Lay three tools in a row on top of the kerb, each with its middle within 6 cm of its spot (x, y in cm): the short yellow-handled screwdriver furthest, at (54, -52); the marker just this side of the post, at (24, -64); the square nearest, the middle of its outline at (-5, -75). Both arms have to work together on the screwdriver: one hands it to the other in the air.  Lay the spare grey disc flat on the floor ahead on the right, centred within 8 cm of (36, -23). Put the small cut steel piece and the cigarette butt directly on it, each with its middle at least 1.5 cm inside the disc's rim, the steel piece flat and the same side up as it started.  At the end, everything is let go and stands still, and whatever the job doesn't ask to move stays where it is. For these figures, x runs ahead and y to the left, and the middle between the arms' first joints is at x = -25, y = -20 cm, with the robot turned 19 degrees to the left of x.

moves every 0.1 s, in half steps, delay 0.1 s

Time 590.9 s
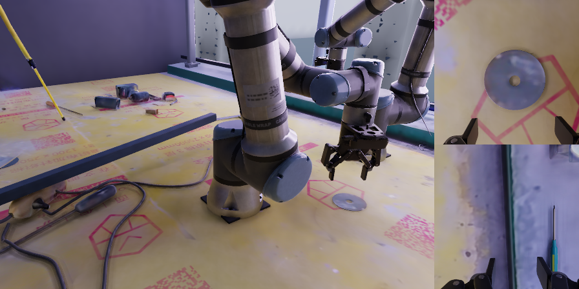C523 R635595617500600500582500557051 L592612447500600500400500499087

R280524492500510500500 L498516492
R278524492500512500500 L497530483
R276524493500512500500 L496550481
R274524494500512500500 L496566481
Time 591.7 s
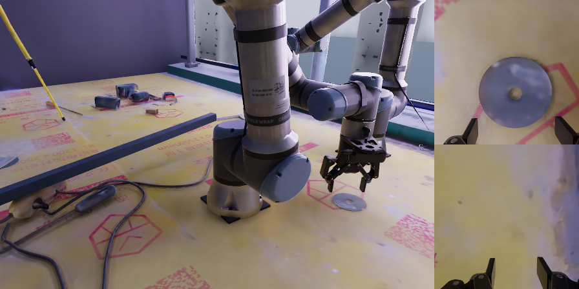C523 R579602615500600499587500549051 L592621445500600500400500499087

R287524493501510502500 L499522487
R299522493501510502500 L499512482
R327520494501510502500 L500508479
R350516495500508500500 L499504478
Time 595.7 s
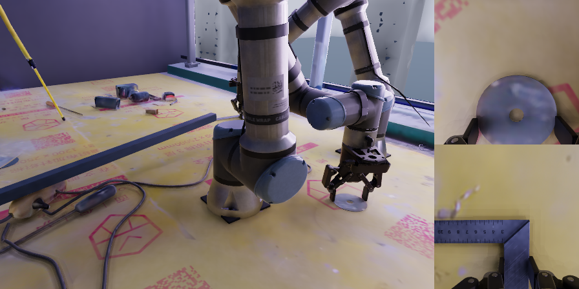C523 R534621618500600500591500542029 L592624440501600500400501499086

hold
hold
hold
hold
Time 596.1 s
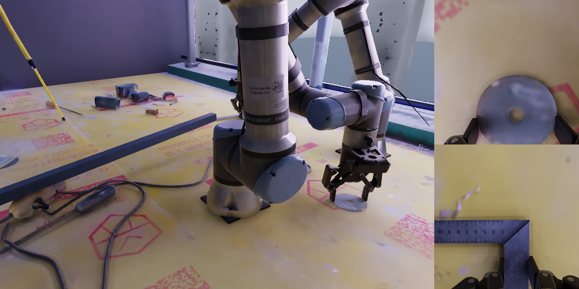C523 R534620618500600500591500542029 L592624440501600500400501499086

hold
R500484500 L497484499
R500466500 L497466499
R500426500 L497424499
R500390500 L504384503
R500348500 L503342501
R502316499 L500310500
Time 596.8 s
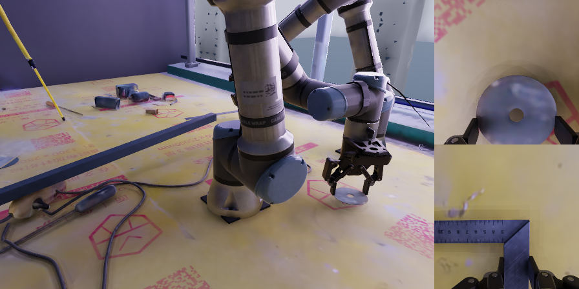C523 R534612618500600500591500542029 L591617439500600500400500499086

R508294498500498500490 L486292487500502500490
R515282498500494500490 L472282474500506500490
R542284497500482500490 L439296445500512500490
R568290494500470500490 L412314421500516500490
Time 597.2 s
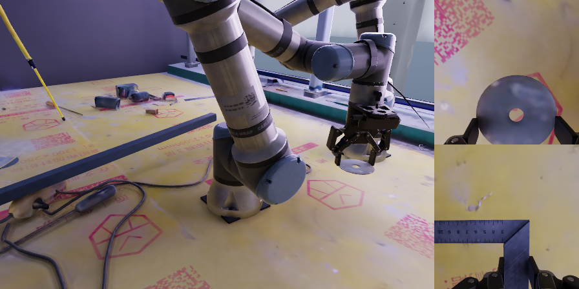C523 R534589618500600500590500543029 L591593438500600500400500500086

R611326490500452500490 L380358393500522500490
R647358489500434500490 L359396375500526500490
R680406486500420500490 L342436361500528500490
R703442485500408500490 L334462355500530500490
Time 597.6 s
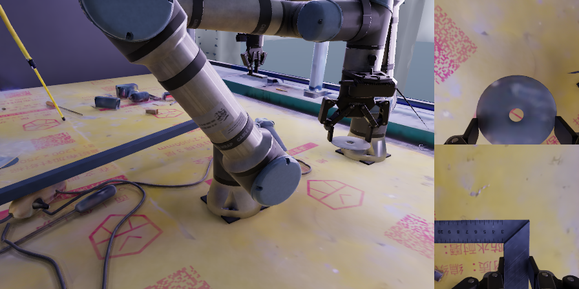C523 R545567618500600500581500558029 L578575426500600500400500509086

R717472482499402498490 L329480350500532500490
R726488481499400498490 L326492350500532500490
R727498480499398498490 L321498353500532500490
R729502479499398498490 L318500359500532500490
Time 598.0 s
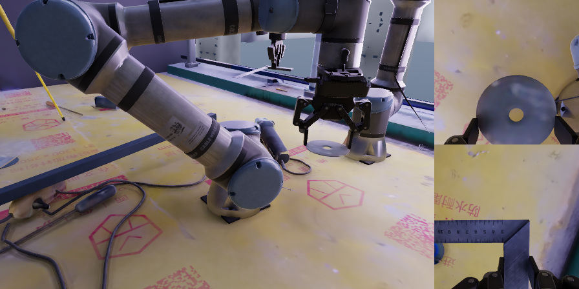C523 R571561616500600500552500585029 L558571408500600500402500521086

R729504479500396500490 L307500377500532500490
R731504478500396500490 L298500393500534500490
R731504478500396500490 L287500422500534500490
R731504478500396500490 L277500446500534500490
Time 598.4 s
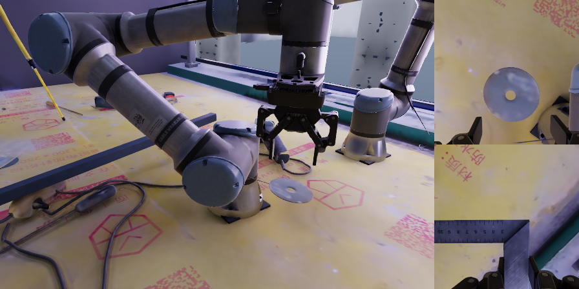C523 R598561615500600500512500599029 L536571392500600500406500535078

R729504479500396500490 L272500481500532500494
R500500500500500500490 L500500500500500500494
R500500500500500500490 L500500500500500500494
R454500503500522500490 L545500502500494500500
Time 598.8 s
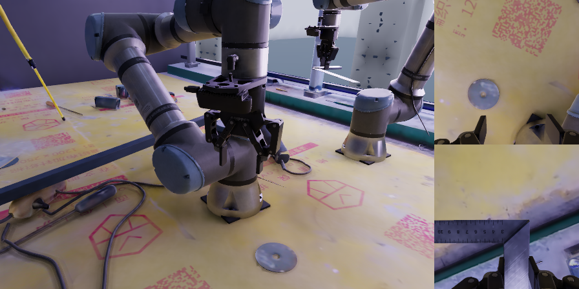C523 R622561613500600500475500597029 L513571387500600500411500545070

R446500503500524500490 L549500502500494500500
R463500503500516500490 L531500501
R480500502500508500490 L517500502
R489502501 L509500500
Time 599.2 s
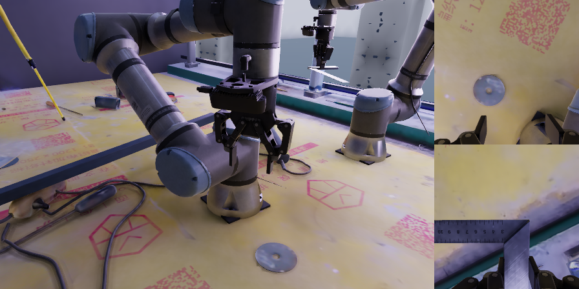C523 R617561613500600500483500599029 L518571387500600500410500543070

R494502501 L504500500
hold
hold
hold
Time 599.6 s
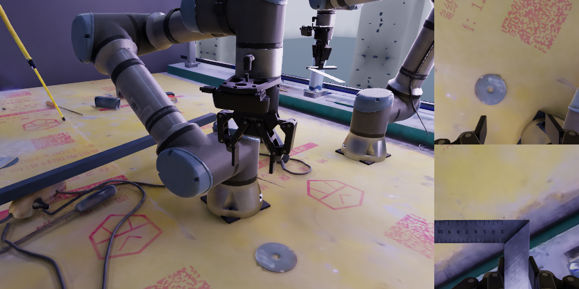C523 R616561613500600500484500599029 L519571387500600500410500543070

hold
hold
R520500498500490500490 L509506500500508500517
R535500497500482500490 L519512501500518500517
R572500494500460500490 L541528504500536500517
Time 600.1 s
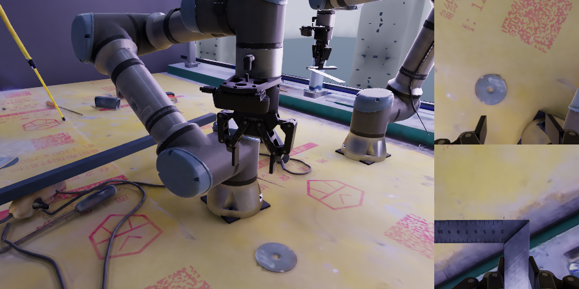C523 R616561613500600500483500599029 L519571387500600500410500544070

R603500491500442500490 L563540506500554500517
R639502486499422498490 L587562508500574500505
R662502483499408498490 L604580510500588500500
R682502465499414498490 L605614512500590500500
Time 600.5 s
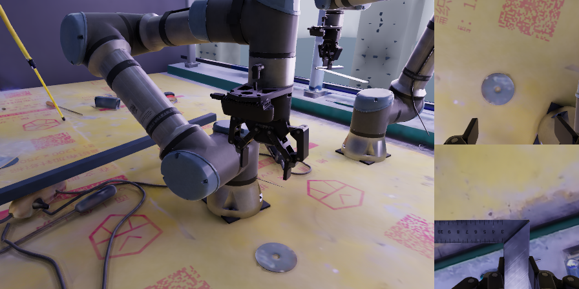C523 R627561613500600500462499593029 L526576387500600500421500561087

R693502447499422498490 L601640512500586500500
R691504416500452500490 L579654511500568500500
R687504393500476500490 L559658508500550500500
R667524381500500500490 L537644505500532500500
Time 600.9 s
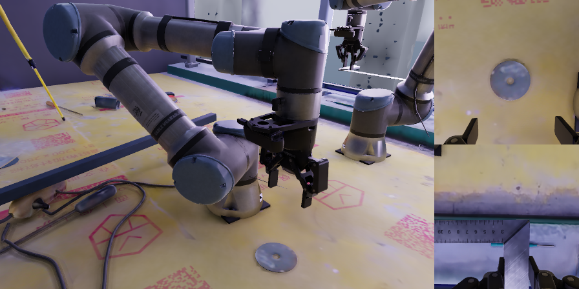C523 R649561608500600500435500576029 L538591388500600500447500585087

R649542377500514500490 L521628504500520500500
R616586396498516501490 L511600503500512500500
R588624416500516500490 L504578503500506500500
R557656445500512500490 L501550502
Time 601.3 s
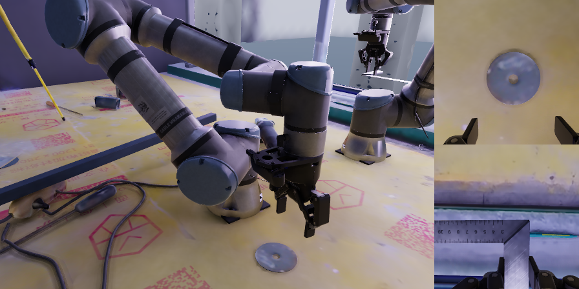C523 R668566594500600500437500577029 L542607389500600500456500590087

R533674465500508500490 L500530500
R516668480 L500516500
R507658487 L500508500
R502630492
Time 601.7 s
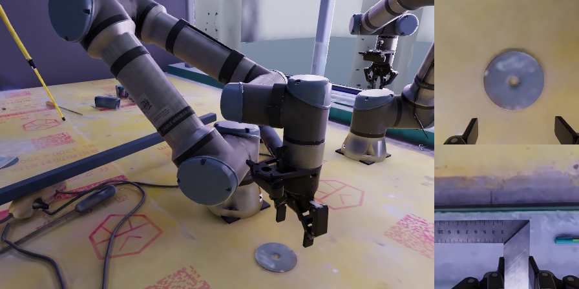C523 R673585590500600500440500580029 L542612389500600500457500590087

R502606495
R502578495
R500558496
R500538496
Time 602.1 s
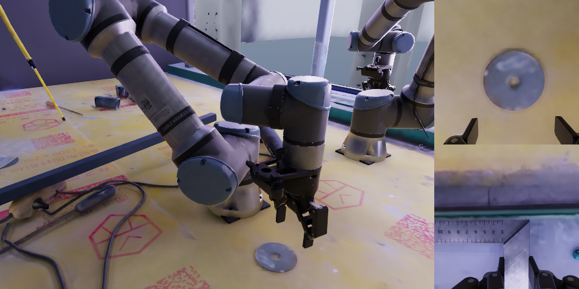C523 R674598589500600500440500580029 L542612389500600500457500590087

R501524497
R501514497498500501518
R501508497498500501518
R501504497500500500518
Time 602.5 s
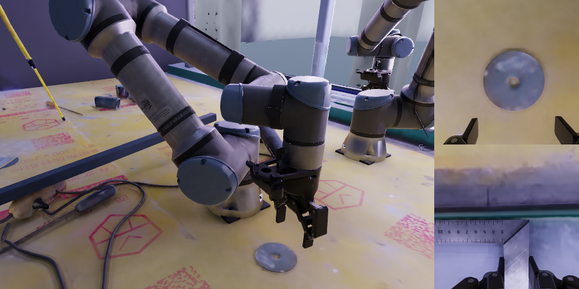C523 R674602589500600500440500580029 L542612389500600500457500590087

R499502498500500500518
R499502498500500500513
hold
hold
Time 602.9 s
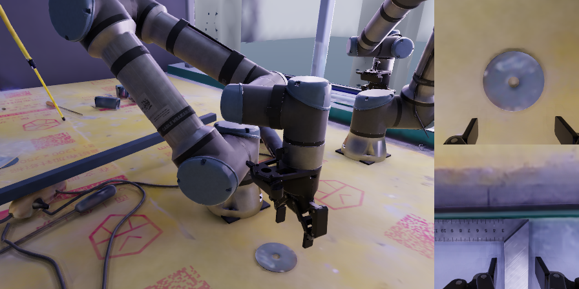C523 R674602589500600500440500580047 L542612389500600500457500590087

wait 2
R500486500 L494514497
R500474500 L487530493
R500450500 L484550493
R501428502 L483566494
R501420502 L486564496
R501418502 L490556499
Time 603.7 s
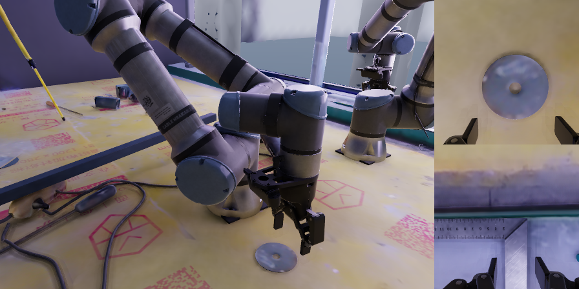C523 R674598588500600500440500580047 L541617388500600500457500590087

R500430500 L492544498
R500442500 L492532498
R500460500 L486522496
R500476500 L483514494
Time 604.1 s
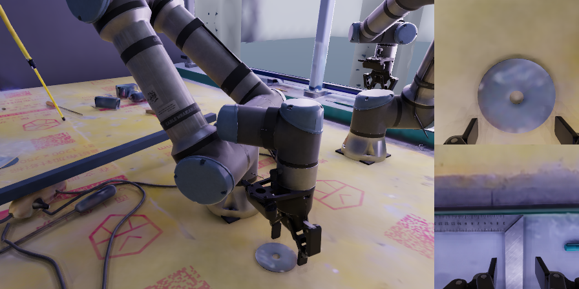C523 R674589588500600500440500580047 L540623388500600500457500590087

R501486502 L479508491
R501492502 L479506491
R501496502 L479504491
L479502491
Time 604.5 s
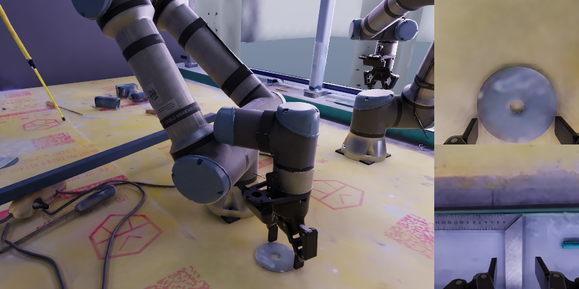C523 R674587588500600500440500580047 L538624387500600500457500590087

L483502494
L486502496
L492502498
L496502500
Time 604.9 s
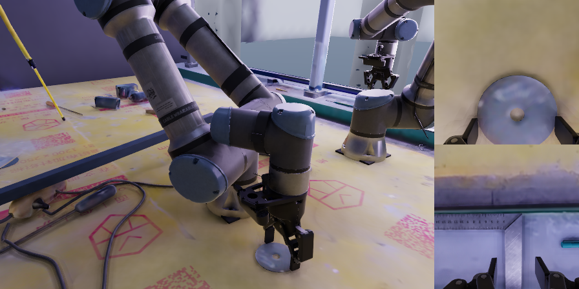C523 R674587589500600500440500580047 L536624386500600500457500590087

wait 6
L500502500
hold
hold
hold
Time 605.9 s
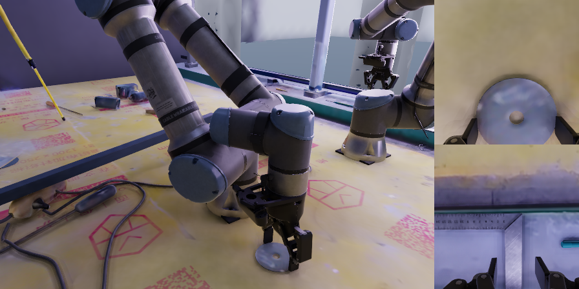C523 R674587589500600500440500580047 L535624386500600500457500590087

hold
hold
L500500500500500500492
L500500500500500500492
L500500500500500500492
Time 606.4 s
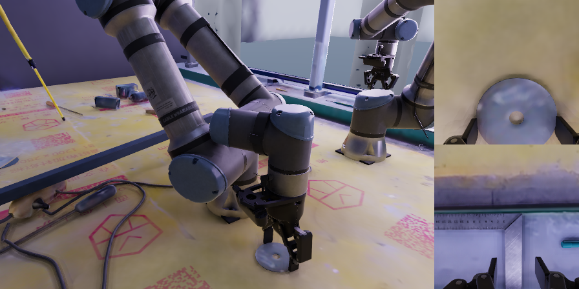C523 R674587589500600500440500580047 L535624386500600500457500590087

hold
L500498500
hold
hold
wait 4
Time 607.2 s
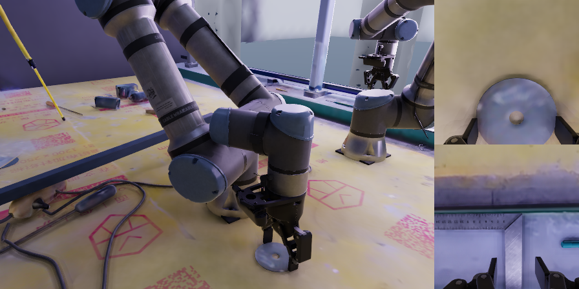C523 R674587589500600500440500580047 L535624386500600500457500590087

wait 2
L502498499500500500483
L500498500
L500494500
L500492500
L500490500
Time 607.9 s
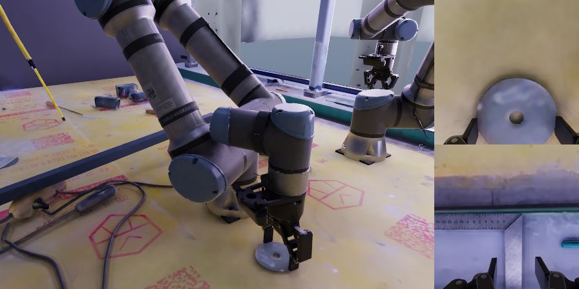C523 R674587589500600500440500580047 L535624386500600500457500590087

L500488500
L500490500
L500492500
L498496501
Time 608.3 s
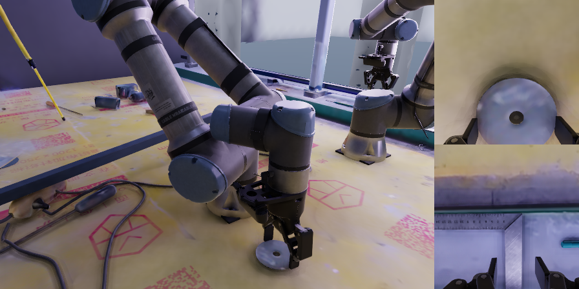C523 R674587589500600500440500580047 L535623386500600500457500590087

hold
hold
hold
hold
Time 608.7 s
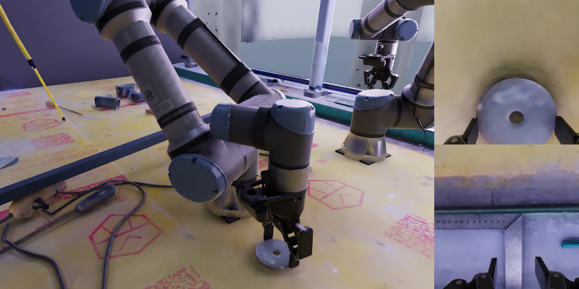C523 R674587589500600500440500580047 L535622386500600500457500590087

hold
L500482500
L500464500
L502424499
L502388499
L490350494
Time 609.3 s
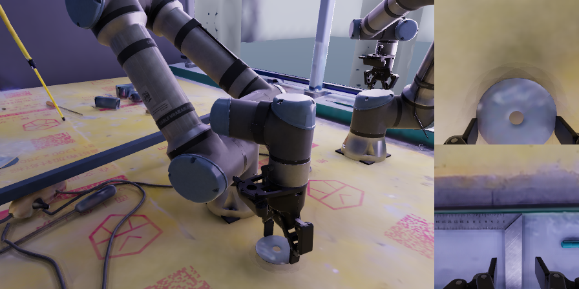C523 R674587589500600500440500580047 L535618386500600500457500590087

L475322489500502500490
L439326470500504500490
L406338454500508500490
L365380436500510500490
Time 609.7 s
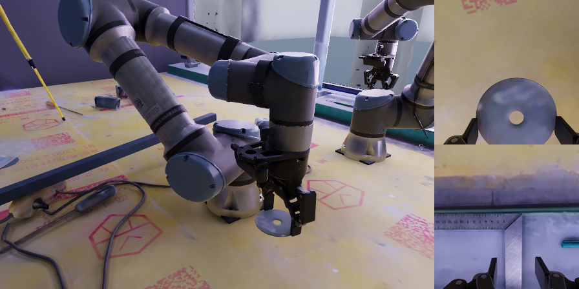C523 R674587589500600500440500580047 L533599384500600500458500591087

L335418423498512501490
L310452430500512500490
L292474440500514500490
L283488477500514500490
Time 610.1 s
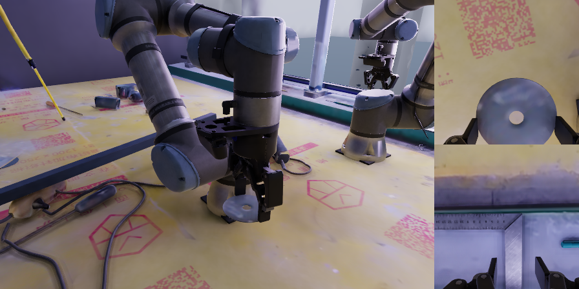C523 R674587589500600500440500580047 L515587376500600500462500592087

L278494510500514500490
L286498551500514500490
L293498584500514500490
L308498615500514500490
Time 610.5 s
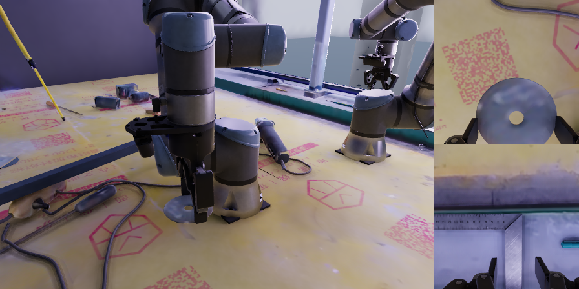C523 R674587589500600500440500580047 L488586375500600500467500595087

L317498635500514500490
L335500656500514500490
L349500672500514500490
L372500689500514500490
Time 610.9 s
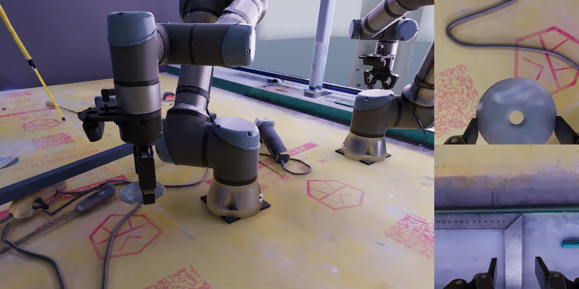C523 R674587589500600500440500580047 L468586388500600500472500596087

L389500700500514500490
L414500711498514501490
L432500719498514501490
L459500725500514500490
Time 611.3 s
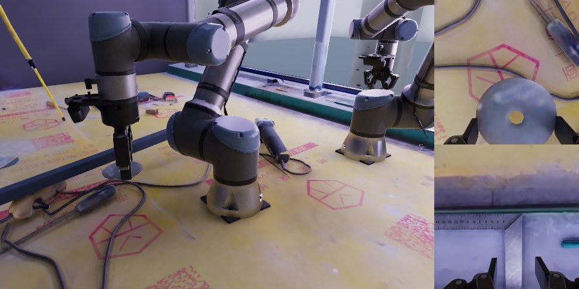C523 R674587589500600500440500580047 L451586413500600500479500598087

L478502728500514500490
L506502728500514500490
L526502726500514500490
L552502720500514500490
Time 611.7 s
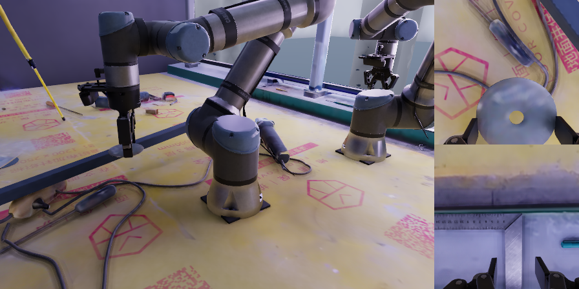C523 R674587589500600500440500580047 L447586441499600500484500599087

L573502716500514500490
L592502710499514498490
L605502705499514498490
L612502701499514498490
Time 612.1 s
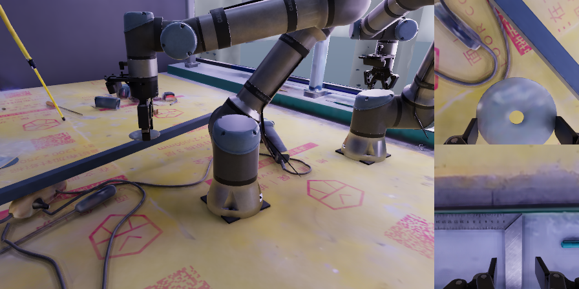C523 R674587589500600500440500580047 L454586467500600500490500600087

L616500699500514500490
L618500698500514500490
L619500699500514500490
L619502699500514500490
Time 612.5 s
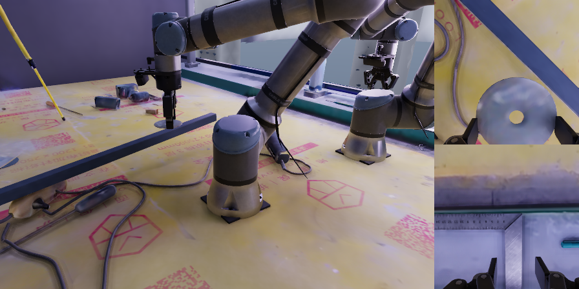C523 R674587589500600500440500580047 L467586492500600500496500600087

L621502700500514500490
L621502700500514500490
L621502700500514500490
L621502700500514500490
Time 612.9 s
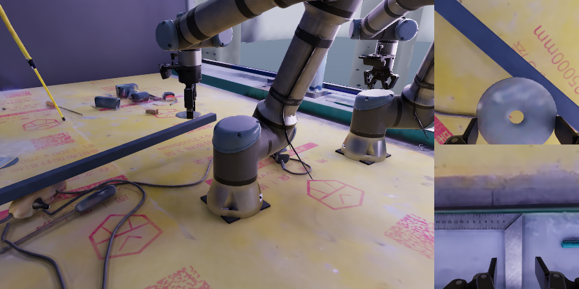C523 R674587589500600500440500580047 L480586513500600500501500600087

L620502701500514500490
L620504701500514500490
L620504701500512500490
L620504701501512502490
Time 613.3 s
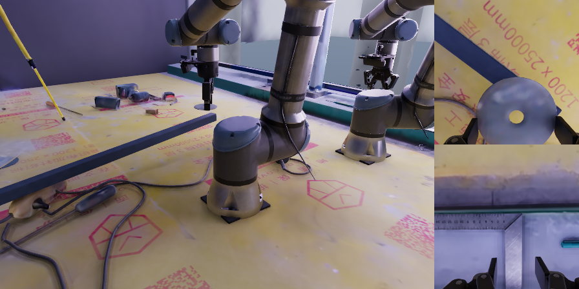C523 R674587589500600500440500580047 L495586540500600500508500600087

L620504701501512502490
L620504701500514500490
L620504701500514500490
L620504701500514500490
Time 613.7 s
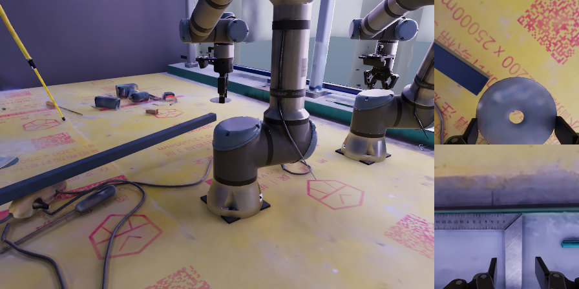C523 R674587589500600500440500580047 L508586561500600500513500599087

L620504701500514500490
L620504701500514500490
L620506701500514500490
L618512698500512500490
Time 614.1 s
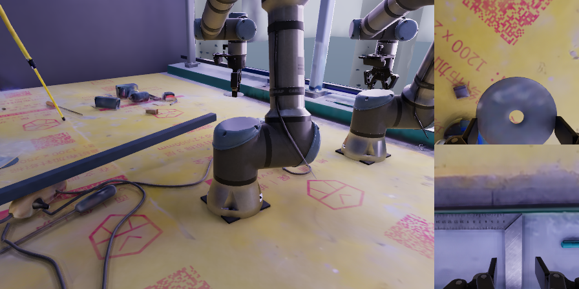C523 R674587589500600500440500580047 L523586588500600500519500598087

L616520694500512500490
L602552670500512500490
L589582647500510500490
L565626604500508500490
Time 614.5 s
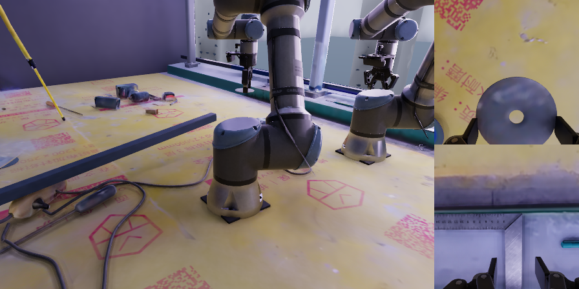C523 R674587589500600500440500580047 L537588612500600500524500597087

L544658570
L525666541
L514662522
L508640509
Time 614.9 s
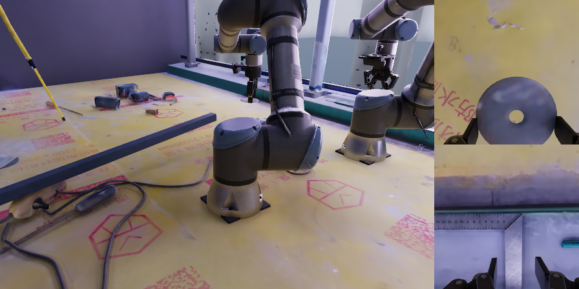C523 R674587589500600500440500580047 L543604622500600500527500596087

L504616503
L502588499
L500566500
L499546498
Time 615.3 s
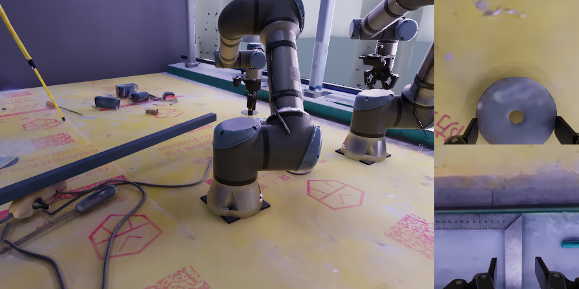C523 R674587589500600500440500580047 L544619623500600500527500596087

L499530498
L499520498498500501514
L499512498
L499508498
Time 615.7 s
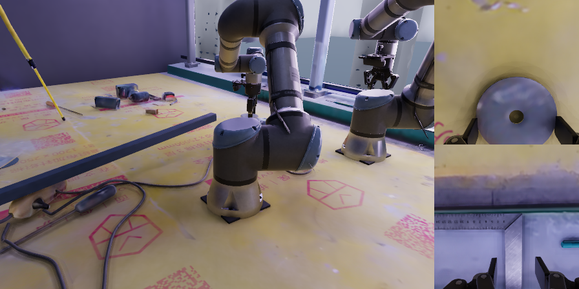C523 R674587589500600500440500580047 L544622623500600500527500596087

L500506500
hold
hold
hold
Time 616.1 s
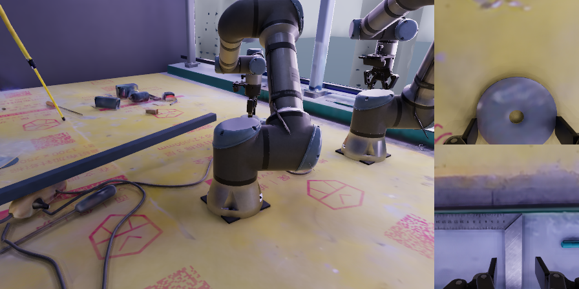C523 R674587589500600500440500580047 L544624623499600499527501596087

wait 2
L502500499
L503504498
L508504498
L511504496
L515506494
L517506493
L517498493
